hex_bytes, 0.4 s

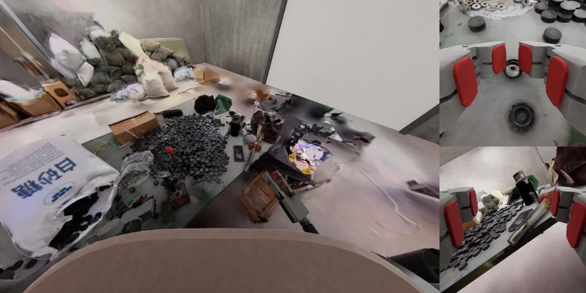R 310 691 378, -39 -10 92, 76 53 38, 106. L -486 791 281, -42 62 66, 86 3 52, 20. Base. Camera 823, -1 75 66, 100 1 0

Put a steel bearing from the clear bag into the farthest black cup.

8008008008008008000008077F4831806809806CE6800800800
